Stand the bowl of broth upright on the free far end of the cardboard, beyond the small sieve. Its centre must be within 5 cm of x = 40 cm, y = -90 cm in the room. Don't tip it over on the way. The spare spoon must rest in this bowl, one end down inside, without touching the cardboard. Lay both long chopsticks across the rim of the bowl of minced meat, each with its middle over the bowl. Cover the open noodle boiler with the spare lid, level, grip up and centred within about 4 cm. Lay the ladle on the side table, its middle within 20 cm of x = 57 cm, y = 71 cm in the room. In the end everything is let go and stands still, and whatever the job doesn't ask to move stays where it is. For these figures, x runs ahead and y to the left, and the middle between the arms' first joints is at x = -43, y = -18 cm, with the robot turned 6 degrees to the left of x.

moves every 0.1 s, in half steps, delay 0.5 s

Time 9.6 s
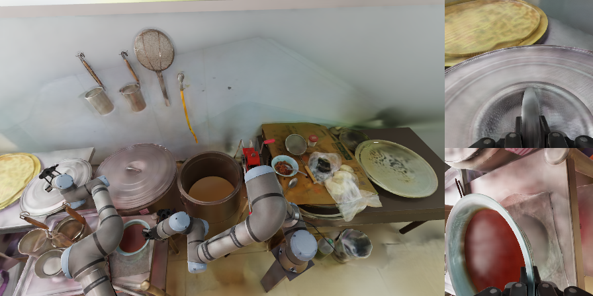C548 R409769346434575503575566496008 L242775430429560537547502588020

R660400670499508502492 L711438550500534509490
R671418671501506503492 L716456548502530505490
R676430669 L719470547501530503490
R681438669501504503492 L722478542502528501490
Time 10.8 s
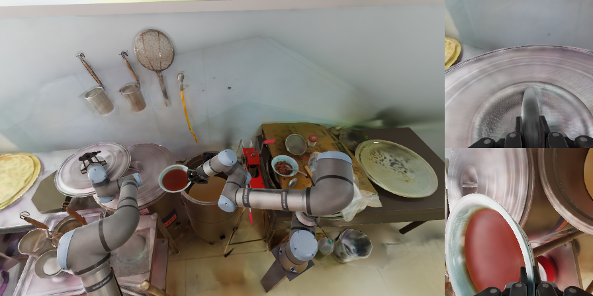C548 R461733407435575510574566488008 L310750446443554563578509562020

R685444669501506503492 L725504503502526501490
R685452669502506501492 L725504502502526501490
R687456669 L726504500502526501490
R690464669502504501492 L726504500502526501490
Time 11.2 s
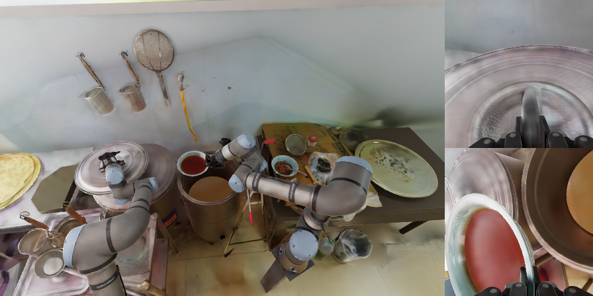C548 R484728427435575510574566487008 L337750449451554569584509553020

R690470669501504503492 L726506500503526499490
R692478668501506503492 L725506499503526499490
R693484666501506503492 L725506499503526499490
R696492665502506501492 L725506499503526499490
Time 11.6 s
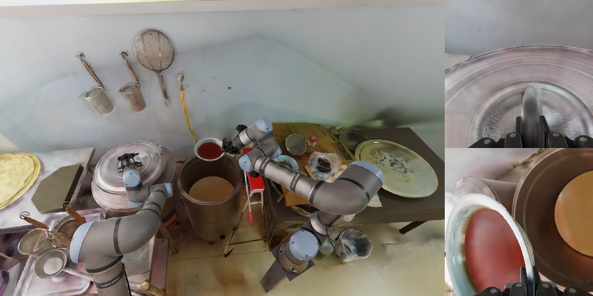C548 R506722448435575512574566485008 L364752449459554574590509544020

R696498665502506501492 L726506500502526501490
R697506663502506501492 L726508500502526501490
R698510661502506501492 L726508500502526501490
R698514661502506501492 L725516502503526499490
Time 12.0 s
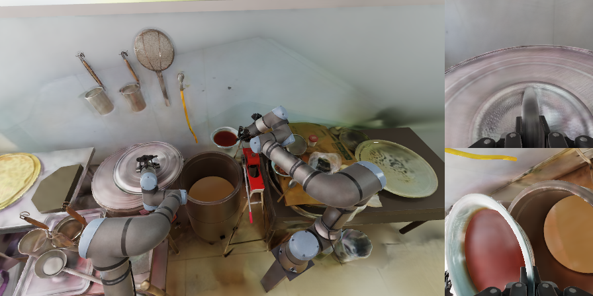C548 R528719468435575513573566484008 L392753449467554578594509533020

R698516661502506501492 L725522503503526499490
R698518661502506501492 L721536506503528499490
R699518659502506501492 L718550509502528501490
R698530657502506501492 L713568513502528501490
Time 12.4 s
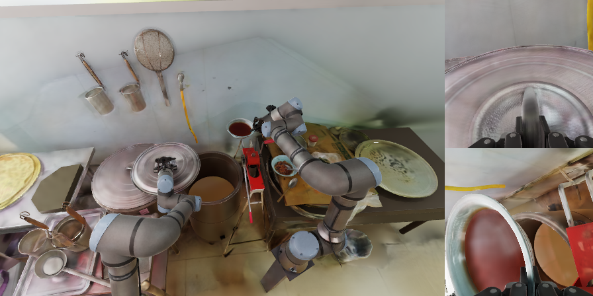C548 R552719488436575515573566482008 L419755450476554581597509523020

R697542654502506501492 L708580515502526501490
R689564642 L691586518503524499490
R683584632 L676588518501522498490
R667612613502504501492 L642590515501516498490
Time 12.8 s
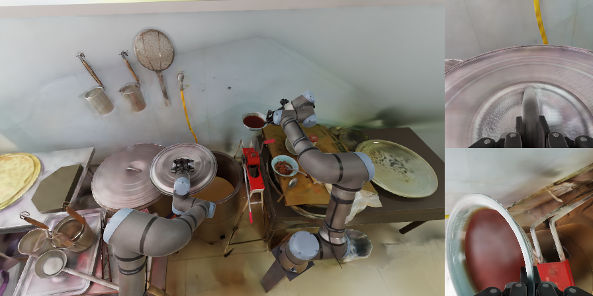C548 R575722507436575517572566480008 L445758450485553583599509512020

R653634598 L612590512501512498490
R637656579 L578578509501508498490
R627670568 L550564506
R607668555 L529550505
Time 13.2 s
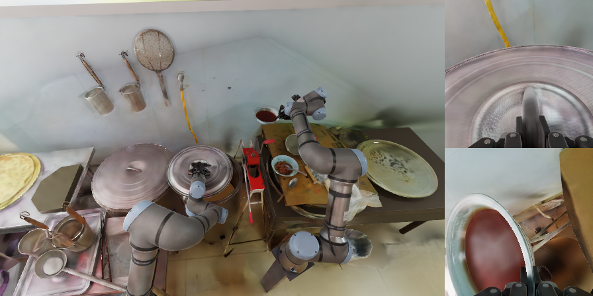C548 R599727526436575518572566478008 L470768452494553585600509501020

R593662547 L516540503
R566646534 L507526503
R544632523 L504514502
R526606515 L503506504502500501519
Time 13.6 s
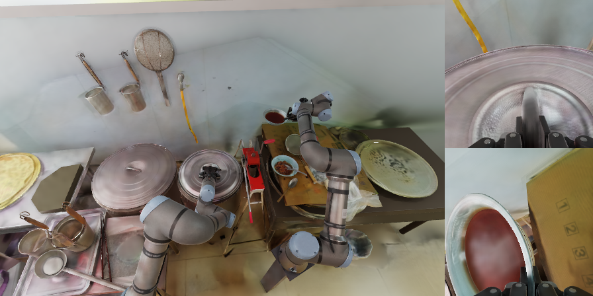C548 R618743539436575519571566477008 L485779453500553585599509495020

R514582509 L501502503502500501519
R505562504 L501498503502500501519
R501548503 L501496503502500501519
R499530502 L502496501502500501517
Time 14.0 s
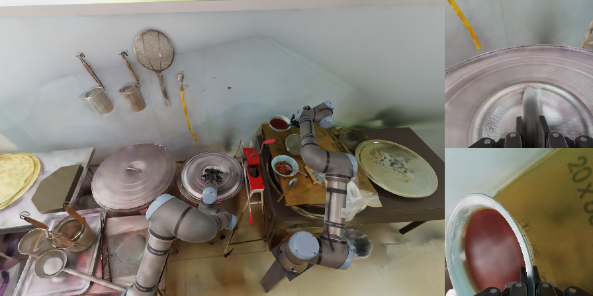C548 R630763544436575519571566477008 L487784453500553585599509494020

R499518502
R499508502500500500527
R499500502500500500527
R499498502500500500527
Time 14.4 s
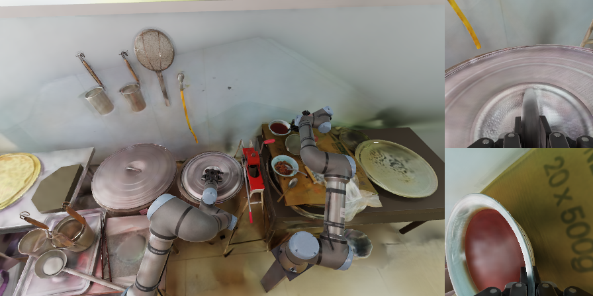C548 R632775545436575520571566477008 L487785453500553585599509494030

R499496502500500500527
R499496502500500500518
hold
hold
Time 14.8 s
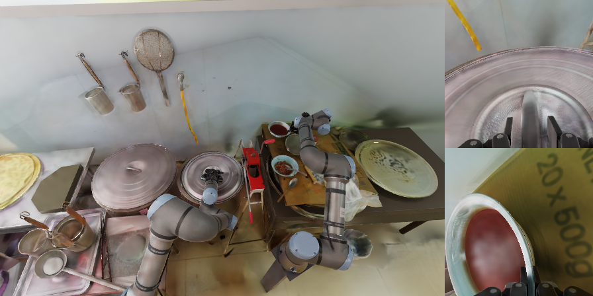C548 R632778545436575519571566477008 L488784454500552585599509494039

hold
hold
hold
R519480493 L499474493
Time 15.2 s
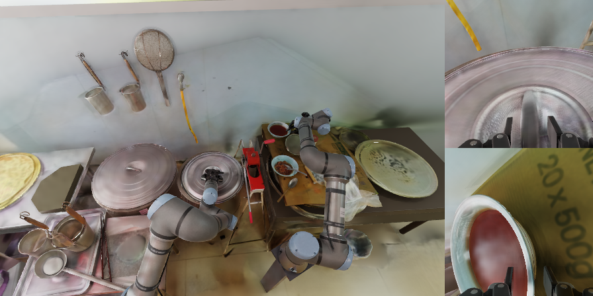C548 R632778546436575520571567477035 L488784454500552585599509494039

R537458487 L500446487
R556432471504496495500 L494412475499498497500
R573410459507492490500 L489384464499496497500
R557404436518480477500 L459384438495484496500
R540408417525470466500 L431392414492474494500
R520418399532462456500 L396410388488462492500
R507426388537454447500 L372426370485454489500
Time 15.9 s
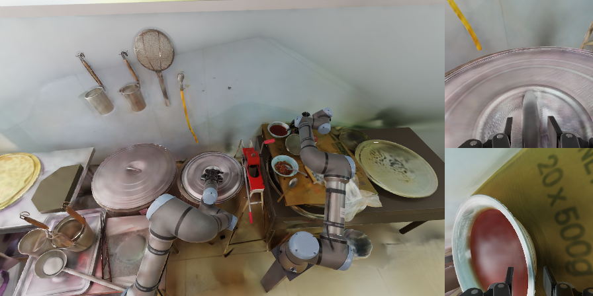C548 R633776545436575519571567477035 L487783453500553585599510494039

R495428380540450444500 L355440358484450488500
R491430376542448440500 L347448351482446487500
R487436370541444442500 L344452348482446487500
R484440366540440444500 L341454346482444487500
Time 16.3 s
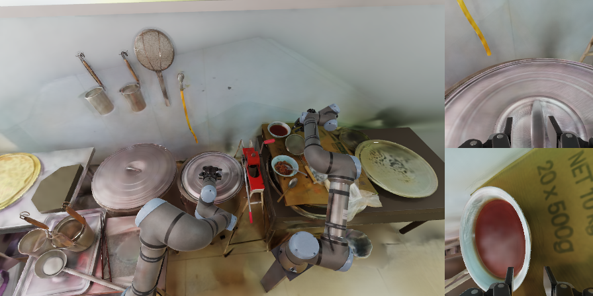C548 R640766539441578519577562486035 L483770446496554584600508499039

R478450356537432451500 L343458343484446488500
R471458348533426458500 L343460341484446488500
R462470342525418466500 L345466337485448489500
R458482338519412474500 L346468335485450489500
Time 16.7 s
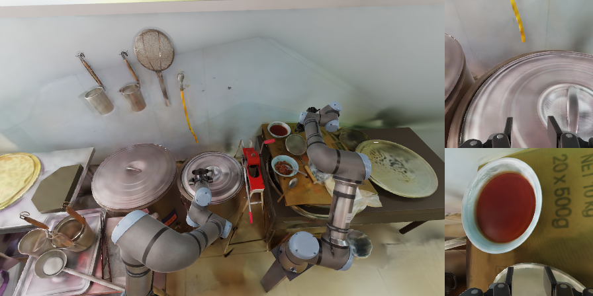C548 R640758525456587522590543511035 L467762430483561578598504519039

R452490335513408477500 L350474333487452489500
R451496334509406482500 L353478330489454490500
R449500334508404484500 L357484325489456490500
R449502334505404485500 L358488323491458491500
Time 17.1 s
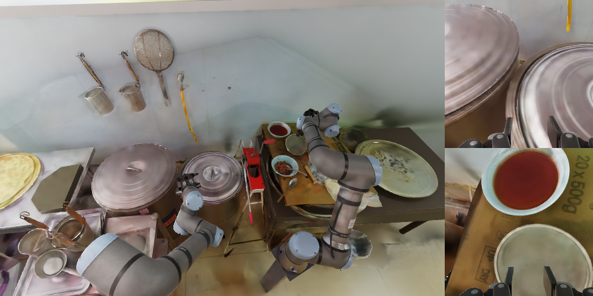C548 R638752509468591526589520540035 L449757412470568567592501540039

R448502335505404485500 L362492321492460494500
R449502334505404485500 L365496318494462495500
R449502334505404485500 L370500318494464495500
R449504334504404487500 L373504317496464494500
